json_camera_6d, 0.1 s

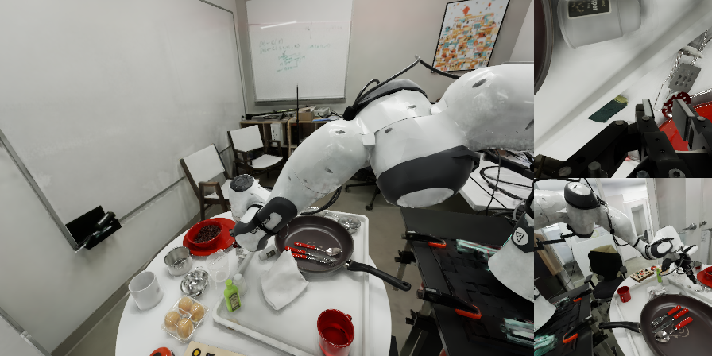R -79 237 863, -2 66 75, -92 28 -27, 26. Camera 681, -9 -89 -45
{"arm": {"position": [-0.079, 0.237, 0.863], "rotation": [0.389, 0.695, -0.604, -0.921, 0.283, -0.268], "gripper": 0.026}}

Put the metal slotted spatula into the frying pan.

{"arm": {"position": [-0.118, 0.259, 0.879], "rotation": [0.290, 0.806, -0.517, -0.952, 0.188, -0.242], "gripper": 0.025}}
